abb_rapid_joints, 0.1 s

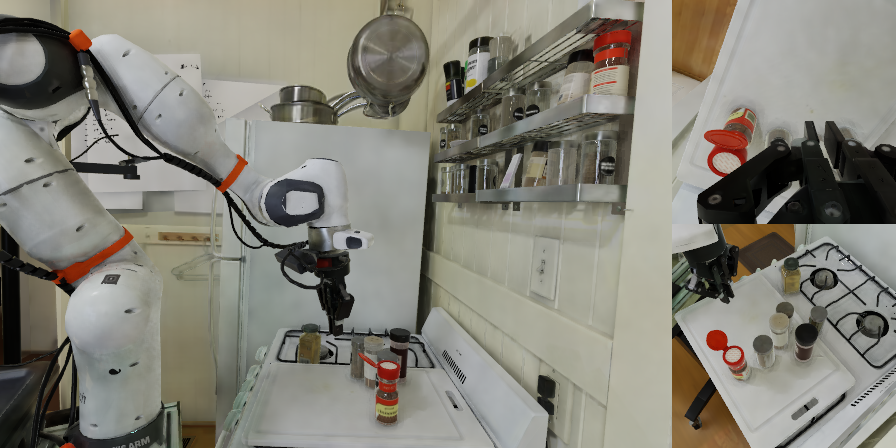R joints -1 -33 2 -158 0 132 -1, 380 7 199, 12 -3 -99, -2 100 -3, 12. Camera 75 -609 467, 43 90 -7, 90 -42 5
MoveAbsJ [-0.5,-32.6,2.4,-157.9,-0.1,131.7,-0.6], vmax, fine, tool0;
g_MoveTo 11.7;

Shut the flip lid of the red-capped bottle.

MoveAbsJ [-4.2,-38.4,-0.5,-163.4,-2.1,135.9,-2.5], vmax, fine, tool0;
g_MoveTo 12.3;
